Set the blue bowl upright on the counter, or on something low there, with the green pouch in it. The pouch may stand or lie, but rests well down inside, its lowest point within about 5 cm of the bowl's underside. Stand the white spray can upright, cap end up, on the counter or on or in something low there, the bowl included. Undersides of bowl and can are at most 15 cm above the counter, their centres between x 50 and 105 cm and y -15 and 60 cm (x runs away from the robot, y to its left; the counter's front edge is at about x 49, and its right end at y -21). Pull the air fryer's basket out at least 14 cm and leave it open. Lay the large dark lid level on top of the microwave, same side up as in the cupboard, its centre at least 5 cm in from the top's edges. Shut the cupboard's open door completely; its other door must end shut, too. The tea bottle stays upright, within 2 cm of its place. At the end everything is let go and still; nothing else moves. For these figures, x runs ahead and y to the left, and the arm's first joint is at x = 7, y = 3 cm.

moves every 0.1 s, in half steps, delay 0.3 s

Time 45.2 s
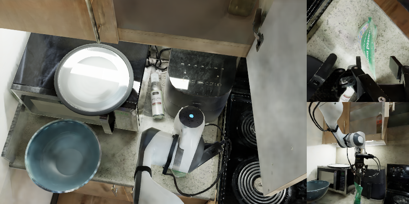C567 R527823341499600499417499445052e498719231

R500496497
R500496497
hold
hold
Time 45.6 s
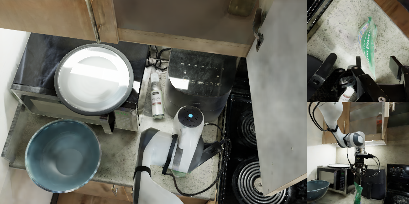C567 R527823341500600499417500444052e498719231

R500502497
R500504497
R500504497
R496530495
